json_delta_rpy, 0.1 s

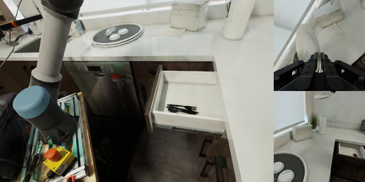R 466 -553 543, 58 -8 -81, -77 -39 -51, 8. Camera -351 -446 420, 73 10 -67, -1 -99 -16

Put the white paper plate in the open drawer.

{"arm": {"position": {"x": -29.8, "y": 5.6, "z": -14.1}, "rotation": {"roll": 5.9, "pitch": 1.5, "yaw": -3.1}, "grip": 0.01}}
